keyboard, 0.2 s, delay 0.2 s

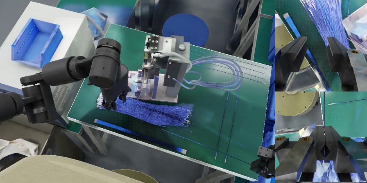R 371 804 113, -11 99 -3, 44 8 89, 1. L -71 828 340, -1 100 0, 70 1 72, 32. Camera 938, 0 91 42, 100 0 0

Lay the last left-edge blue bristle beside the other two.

R> d3 f12 w8 i1 e10 l1 x1
